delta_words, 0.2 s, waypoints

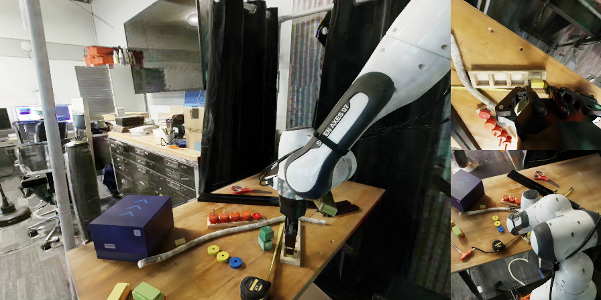R 171 433 549, 0 100 0, -31 0 -95, 31. Camera 471, -1 25 97, 100 4 0

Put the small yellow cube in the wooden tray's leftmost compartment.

R right 1 down 10 tipaway 0 close 31
